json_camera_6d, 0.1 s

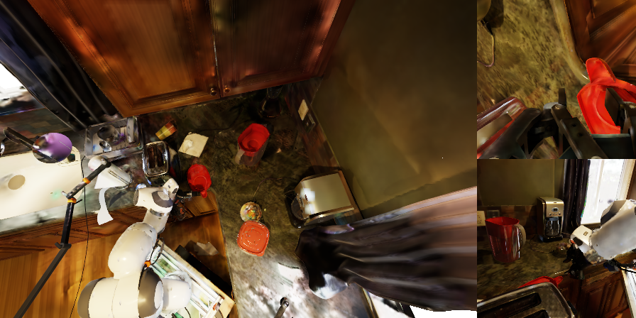R -238 196 1240, 62 7 78, -78 16 60, 42. Camera 1324, 0 -41 -91
{"arm": {"position": [-0.238, 0.196, 1.240], "rotation": [0.084, 0.984, -0.158, -0.782, 0.164, 0.601], "gripper": 0.042}}

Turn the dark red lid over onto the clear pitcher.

{"arm": {"position": [-0.244, 0.215, 1.248], "rotation": [0.258, 0.955, -0.146, -0.661, 0.285, 0.694], "gripper": 0.042}}
